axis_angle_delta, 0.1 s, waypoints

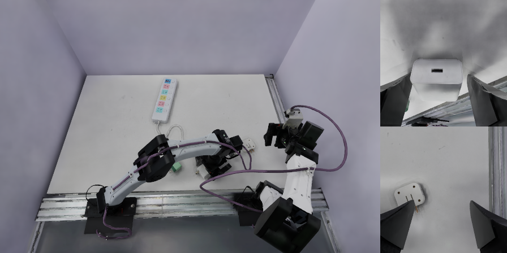R 250 -396 131, 81 1 -58, 0 -100 -1, 81. L 140 -90 13, -3 5 -100, -84 -55 0, 81. Camera -122 -1 857, 51 -3 -86, -4 -100 2

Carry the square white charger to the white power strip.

right position: 0.0 0.1 0.0; rotation: 0.19 0.96 -0.21 0.5; gripper: 8.1
left position: 0.4 -0.4 0.6; rotation: -0.81 -0.58 -0.03 2.1; gripper: 8.2
